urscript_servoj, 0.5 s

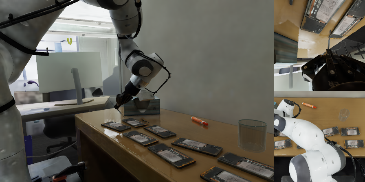R joints -17 39 43 -107 22 125 -107, 501 352 86, -38 58 -72, -90 -42 13, 5. Camera 41 -493 272, 57 81 -11, 82 -58 -4
servoj([-0.2992, 0.6806, 0.7475, -1.8704, 0.3787, 2.1765, -1.8592])
rq_move(242)

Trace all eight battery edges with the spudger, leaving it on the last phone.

servoj([-0.2580, 0.7590, 0.7133, -1.7645, 0.3234, 2.0992, -1.8251])
rq_move(254)
